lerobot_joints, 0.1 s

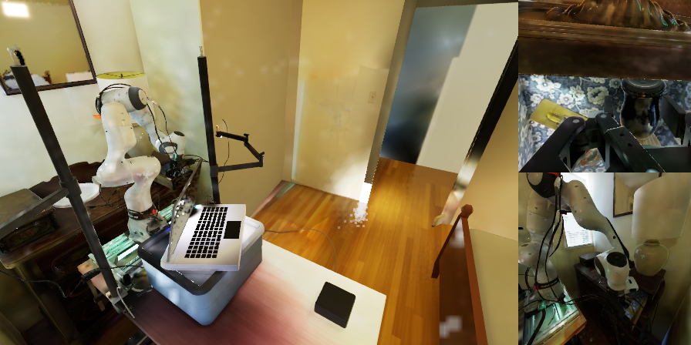R joints -25 20 -32 -138 54 147 -110, 272 -393 35, 26 12 -96, -13 99 9, 47. Camera -1014 479 856, 49 -73 -47, -83 -55 0
{"j1.pos": -25.5, "j2.pos": 19.7, "j3.pos": -32.0, "j4.pos": -138.3, "j5.pos": 54.0, "j6.pos": 146.6, "j7.pos": -109.6, "grip.pos": 56}

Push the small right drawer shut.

{"j1.pos": -25.0, "j2.pos": 16.8, "j3.pos": -33.5, "j4.pos": -139.3, "j5.pos": 50.9, "j6.pos": 145.4, "j7.pos": -107.7, "grip.pos": 55}
